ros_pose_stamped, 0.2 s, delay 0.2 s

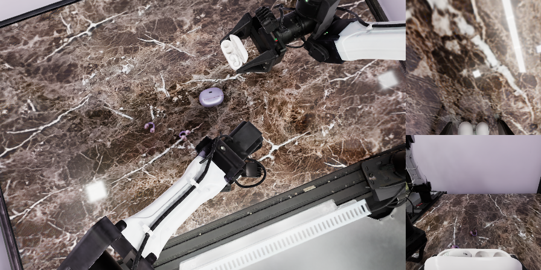R 359 -71 189, -9 100 -3, 100 8 -3, 69. L 156 46 15, 0 1 -100, -93 37 1, 44. Camera 126 91 766, 17 -7 -98, -37 -93 0
right_pose: {position: {x: 0.3585, y: -0.0713, z: 0.1893}, orientation: {x: -0.493, y: -0.521, z: -0.463, w: 0.520}}
right_gripper: {position: 0.0685}
left_pose: {position: {x: 0.1564, y: 0.0455, z: 0.0150}, orientation: {x: -0.562, y: 0.827, z: 0.007, w: 0.002}}
left_gripper: {position: 0.0439}

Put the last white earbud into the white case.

right_pose: {position: {x: 0.3603, y: -0.0734, z: 0.1895}, orientation: {x: -0.490, y: -0.523, z: -0.463, w: 0.522}}
right_gripper: {position: 0.0640}
left_pose: {position: {x: 0.1565, y: 0.0456, z: 0.0150}, orientation: {x: -0.562, y: 0.827, z: 0.007, w: 0.003}}
left_gripper: {position: 0.0349}
